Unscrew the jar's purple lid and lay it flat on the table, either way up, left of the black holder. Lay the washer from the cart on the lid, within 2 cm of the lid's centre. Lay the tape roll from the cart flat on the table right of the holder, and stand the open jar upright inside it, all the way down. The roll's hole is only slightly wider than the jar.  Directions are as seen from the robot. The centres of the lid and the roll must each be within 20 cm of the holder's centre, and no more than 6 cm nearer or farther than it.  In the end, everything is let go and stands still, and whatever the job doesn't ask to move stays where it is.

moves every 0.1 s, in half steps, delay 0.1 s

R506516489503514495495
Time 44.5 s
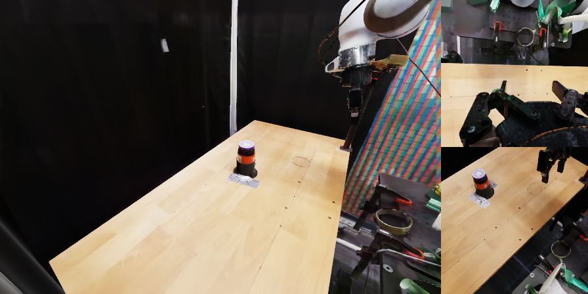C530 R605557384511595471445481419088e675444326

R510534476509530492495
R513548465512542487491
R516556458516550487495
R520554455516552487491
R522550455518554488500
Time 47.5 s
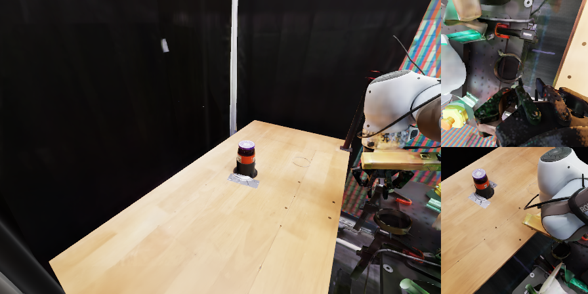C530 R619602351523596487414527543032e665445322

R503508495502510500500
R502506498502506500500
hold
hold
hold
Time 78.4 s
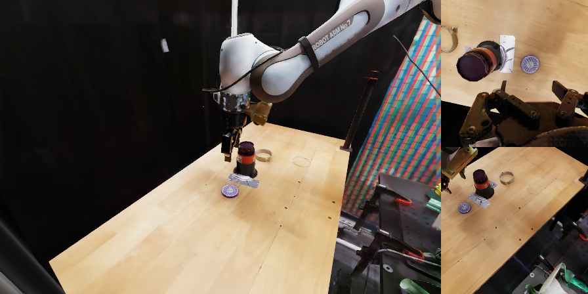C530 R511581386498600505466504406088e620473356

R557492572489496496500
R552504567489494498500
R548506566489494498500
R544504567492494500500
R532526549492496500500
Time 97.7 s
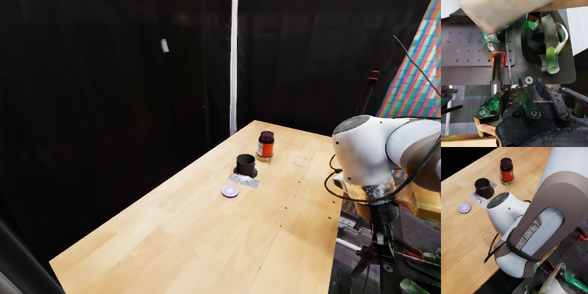C530 R604613315539587471440501420032e637454335

R480504494501506506500
R480504494501506506500
R485504495501506504500
R491502498
R496502499
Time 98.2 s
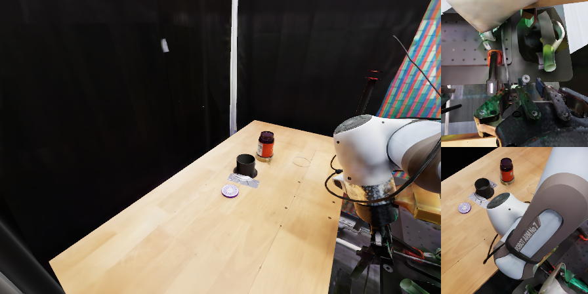C530 R602614314536588471438500422032e637454335

hold
hold
hold
hold
hold
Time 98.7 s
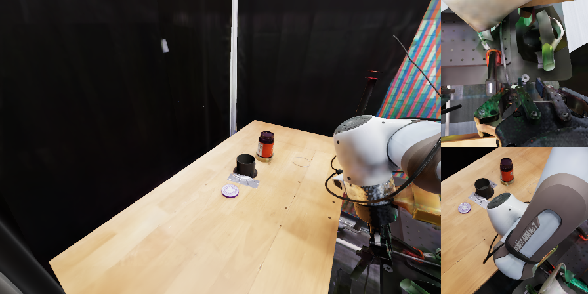C530 R602614314536588470437500422032e636454335

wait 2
R507512493
R516522487
R521530484
R520524488
R518522488
R517518491
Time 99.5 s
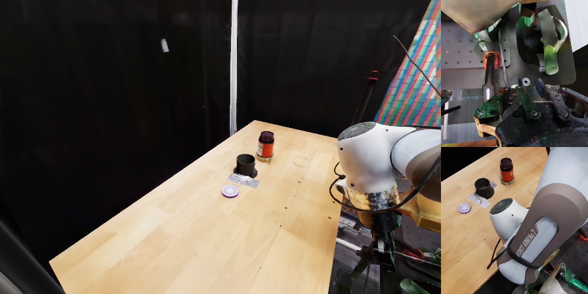C530 R604618312536588470437500422032e634455336

R515516491
R515512491
R511510494
R507510497
R504510497
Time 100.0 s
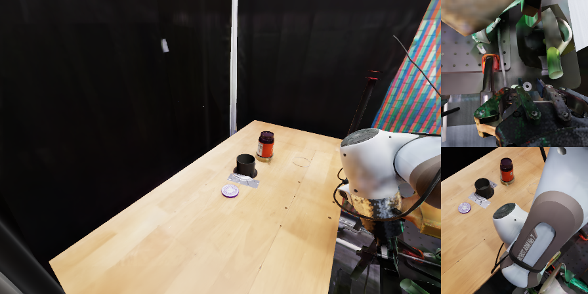C530 R606620310536588470437499422032e631457337

R504510499
R502510500
R502510502
R500508502
R500504502
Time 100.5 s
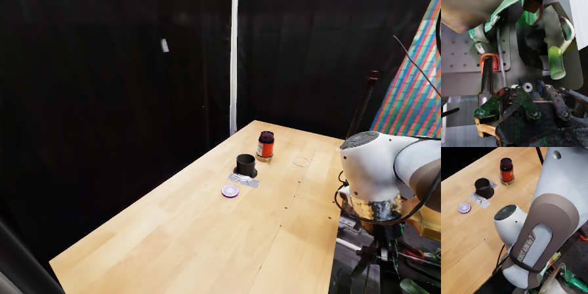C530 R606622310536588470437499423032e630458337

R500504502
R500504502
R500504502
R500504502
R500504502
R500504502
R500504502
R500504502
R500504502
R500504502
R500504502
R500502502
hold
R500502502502498500468
R500502502502498500468
R500502502502498500471
R505502503502498500481
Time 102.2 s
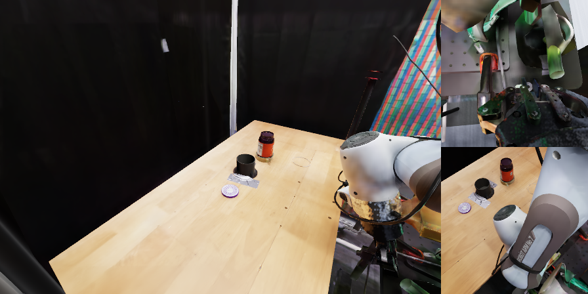C530 R605622310536588470437499422017e631457337

R505502503502498500483
R505502503502498500483
R505502503502498500483
R505502503
R505502503
R505502503
R505502503
R505502503
R505502503
R505502503
R505502503
R505502503
R505502503
R505502503
R505502503
R505502503
R505502503
R505502503
R505502503
R505502503
R501488506
R496474511
R476434525
R459394539
R439392553
R429406563503496504490
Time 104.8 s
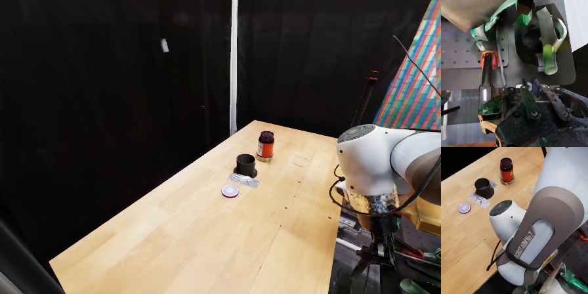C530 R600614313536589470437499423017e634455336

R429430565505494503490
R455458552504492501490
R453476552504492499490
R448486555504492499490
R434492560504492499490
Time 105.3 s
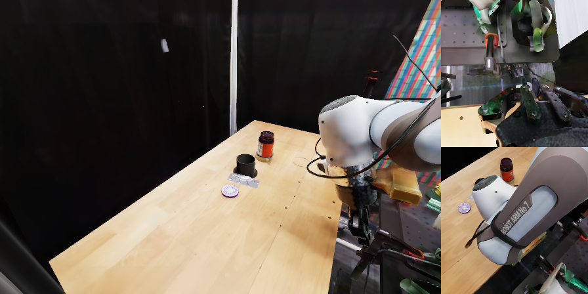C530 R587606322531591473438498422017e639453335

R446496549502494498490
R443498550502494498490
R439500553504492497490
R430500559504492499490
R443498550504492497490
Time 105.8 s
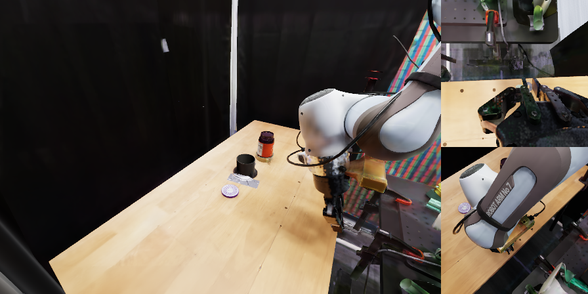C530 R575606330528593476440498420017e635455338

R441500550504494497490
R437500553504492497490
R428500559504492499490
R443500550504494497490
R439500553504494497490
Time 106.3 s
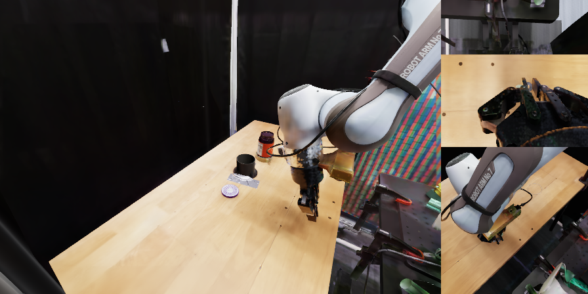C530 R562606338525594479442497419017e629460342

R435500555506492497490
R426500561506490499490
R441500550506492499490
R441502550504492499490
R437502553506490499490
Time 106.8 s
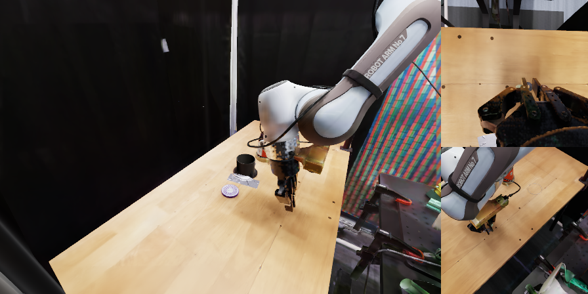C530 R549606346522596481443497418017e624465345

R428502561506490499490
R441500552504490497490
R439502555504490497490
R436504557504490499490
R427502563506488499490
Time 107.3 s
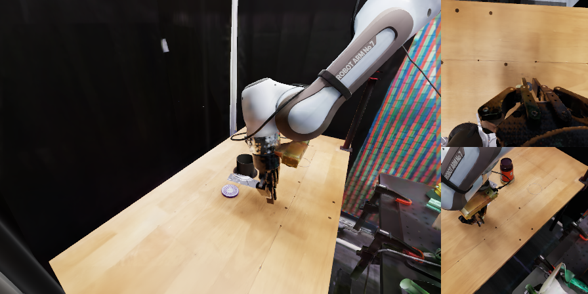C530 R537606354519597484445497417017e618470348

R441502554504488499490
R440504557504488499490
R436504559506488499490
R428504567506488499490
R440504557506488497490
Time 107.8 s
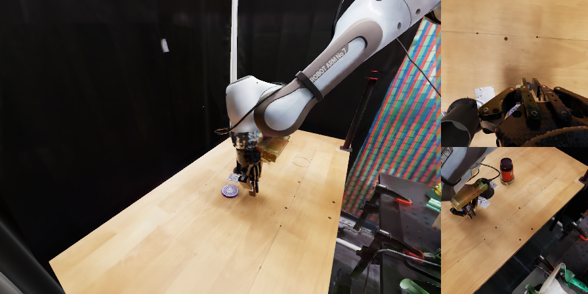C530 R524606362516598488447498415017e613478350

R444516556504490497490
R451526552504490497490
R457530551504490497490
R463530548503490495490
R470524543503492495490
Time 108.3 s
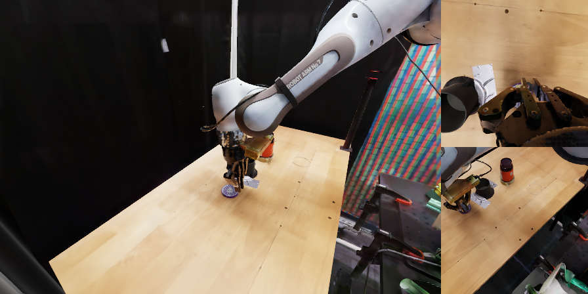C530 R514609369514598489449498414017e607486352

R475518540503492495490
R484516534503492495490
R494516530503492493490
R499518527503492493490
R501518526503492493490
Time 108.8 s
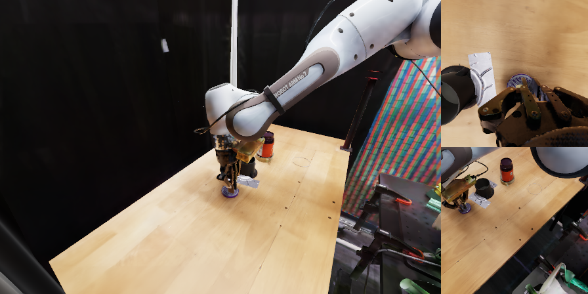C530 R509613371514599490449498414017e604493353

R503518526503492493490
R505514526501494494490
R507508523501494494490
R509502523501494494490
R508500521503494495490
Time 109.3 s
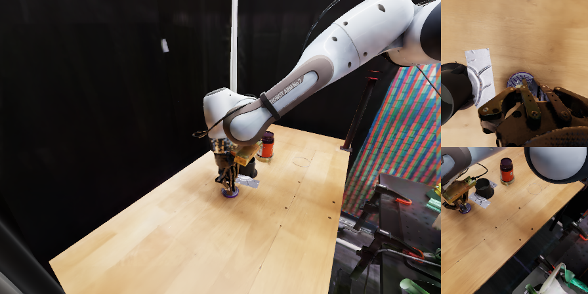C530 R508615372514598490449498414017e603496353

R510500520503492495490
R510500520503492495490
R509500517501494496490
R506500511
R503500507
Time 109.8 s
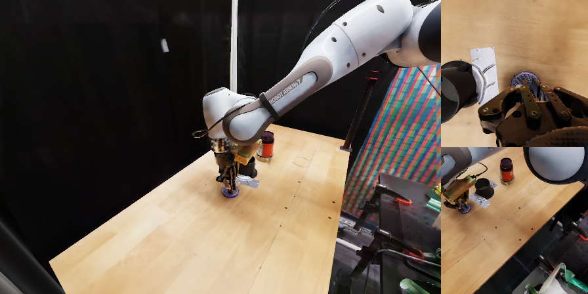C530 R510615374516598491452500413017e603496354

hold
hold
hold
hold
hold
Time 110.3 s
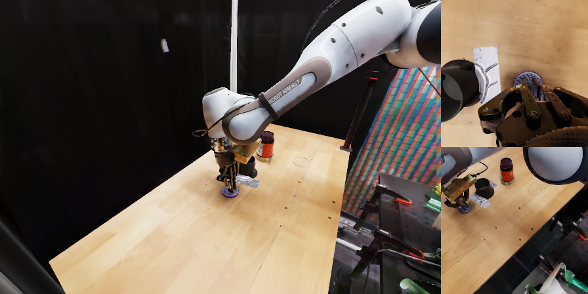C530 R510615375516598491452500412017e603497354

R499498496
R499498496
hold
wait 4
R502500500500500500515
R502500500500500500515
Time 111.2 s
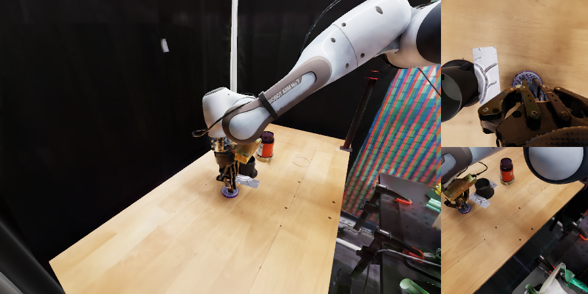C530 R510615374516598491452500412017e603497354

R502500500500500500515
R502500500500500500507
hold
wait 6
R502476500500500500505
R500450500500500500505
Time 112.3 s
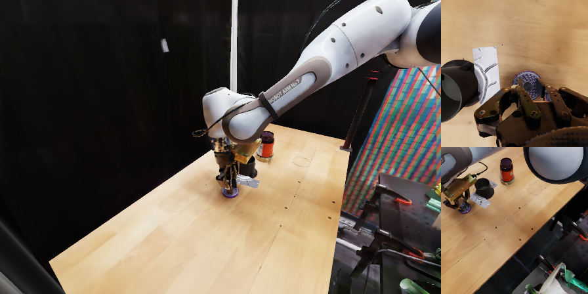C530 R510615374516598491452500412034e603495354

R502406500500500500540
R502368500500500500540
R504388497500500500540
R506424497500502500537
R509466494498502498528
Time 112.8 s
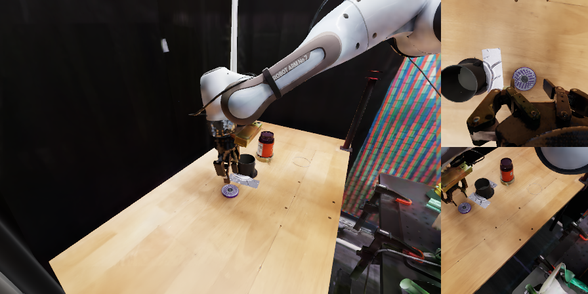C530 R508598375516598492452501412069e606490353

R511494492498502498519
R509504492498502498509
R505502493
R501498496
R497494496
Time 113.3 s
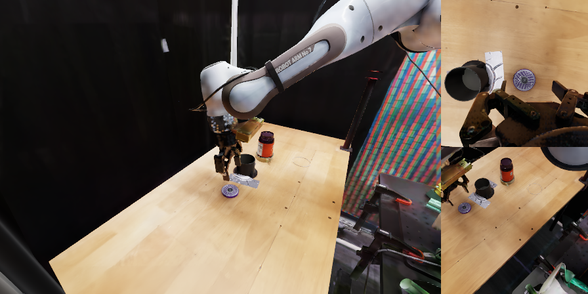C530 R510599375517598492453501412088e606488353

R497494496
R498494498
R498496500
hold
hold
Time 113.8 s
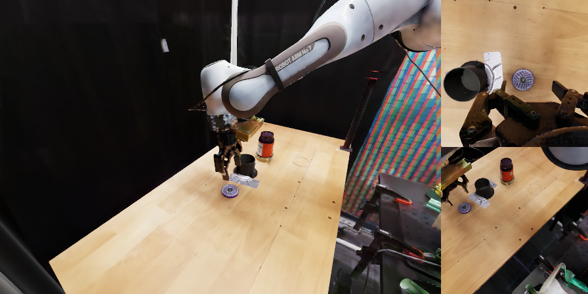C530 R510598374517598491452500412088e606488353

hold
hold
hold
hold
hold
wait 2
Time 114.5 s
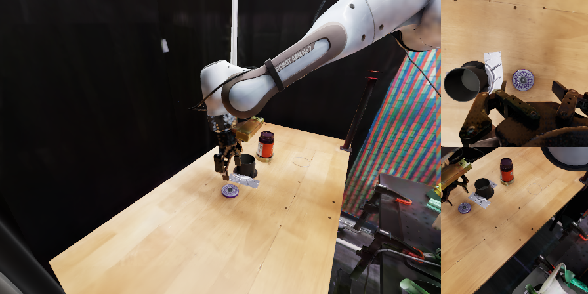C530 R510598374517598491452500412088e606488352

hold
hold
hold
hold
hold
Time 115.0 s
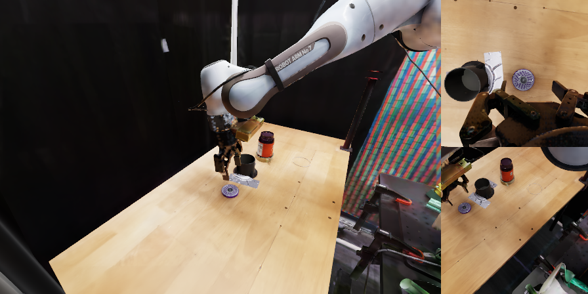C530 R510598374517598491452500412088e606488352

hold
hold
hold
hold
hold
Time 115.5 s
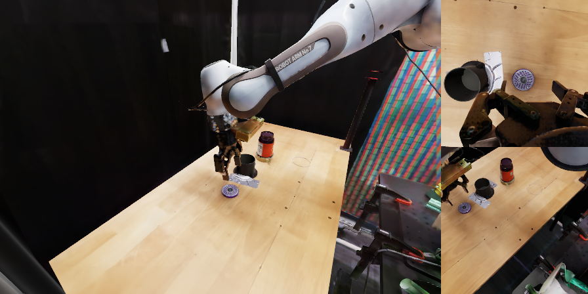C530 R510598374517598491452500412088e606488352

done
